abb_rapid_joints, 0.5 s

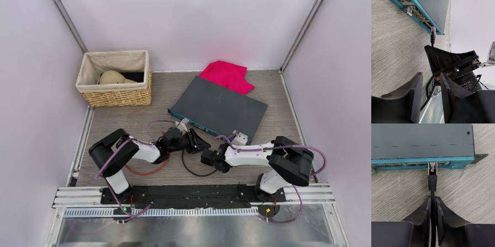R joints 63 86 38 -53 54 102, 185 -197 36, 67 -46 -58, -55 -84 3, 4. L joints -51 98 31 47 16 -75, 203 -70 86, 35 -88 -33, -2 -36 93, 25. Camera -174 6 951, 50 2 -87, -1 -100 -3
T_ROB_R: MoveAbsJ [62.7,86.2,38.0,-52.8,54.1,101.7], vmax, fine, tool0;
T_ROB_R: g_MoveTo 4.1;
T_ROB_L: MoveAbsJ [-50.7,98.5,30.9,47.5,16.4,-75.0], vmax, fine, tool0;
T_ROB_L: g_MoveTo 24.5;

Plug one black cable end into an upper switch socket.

T_ROB_R: MoveAbsJ [63.5,86.6,38.3,-52.3,54.6,102.1], vmax, fine, tool0;
T_ROB_R: g_MoveTo 0.0;
T_ROB_L: g_MoveTo 25.6;
